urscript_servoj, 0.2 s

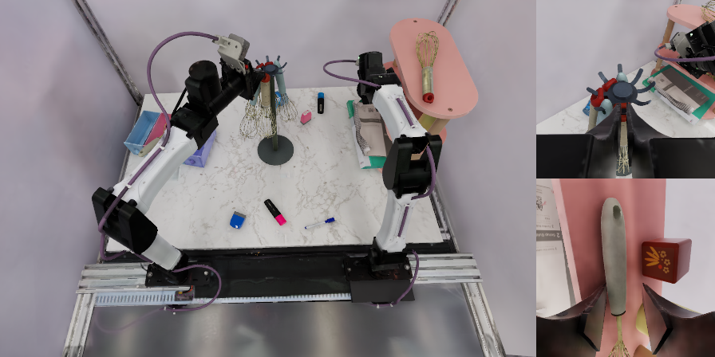R joints 3 116 109 -44 44 -23, 490 -401 225, 50 -65 -57, -5 -68 74, 41. L joints -30 89 89 1 9 -2, 425 29 418, 78 -63 0, -63 -78 4, 6. Camera -182 3 956, 48 2 -88, -2 -100 -3
servoj([0.0554, 2.0331, 1.8992, -0.7607, 0.7685, -0.4080]) # right
rq_move(130) # right
servoj([-0.5263, 1.5588, 1.5542, 0.0092, 0.1555, -0.0332]) # left
rq_move(237) # left

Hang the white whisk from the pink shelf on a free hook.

servoj([0.0505, 2.0293, 1.8699, -0.7687, 0.7339, -0.4072]) # right
rq_move(173) # right
servoj([-0.5266, 1.5610, 1.5590, -0.0076, 0.1556, -0.0317]) # left
rq_move(248) # left
